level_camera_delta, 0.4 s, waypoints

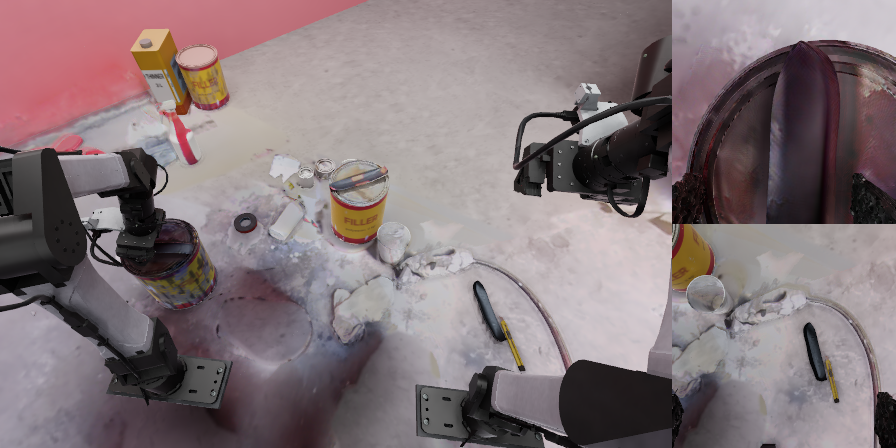R 319 366 325, 4 89 45, 99 2 -12, 94. L -431 639 384, -33 94 -7, -9 4 100, 73. Camera 868, 0 82 58, 100 0 0

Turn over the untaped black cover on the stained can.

L498517512504502501499
